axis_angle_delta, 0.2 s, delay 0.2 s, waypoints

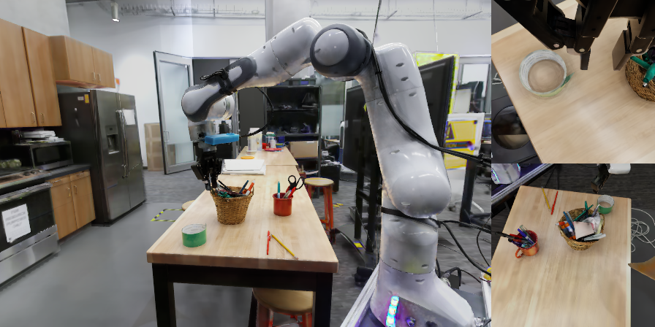R 580 69 183, -17 -3 -98, 8 -100 1, 30. Camera -57 654 419, 62 -76 -18, -77 -63 -1

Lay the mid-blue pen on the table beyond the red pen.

position: -0.1 -11.9 3.2; rotation: 0.00 0.99 -0.11 8.7; gripper: 3.0
